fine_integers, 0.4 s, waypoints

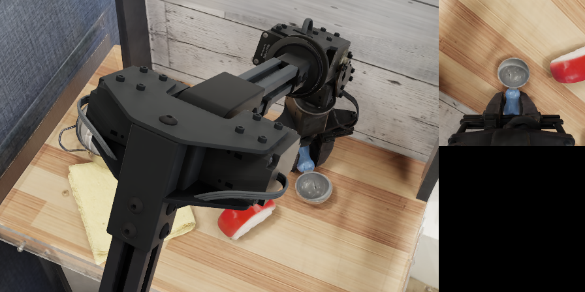R 387 -27 13, 1 0 -100, -62 79 0, 22. Camera -12 -111 601, 52 23 -82, 41 -91 0
38676,-2674,1306,-10253,29629,21,2220

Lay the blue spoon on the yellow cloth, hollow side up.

38625,-2668,4163,-10259,29642,26,1642
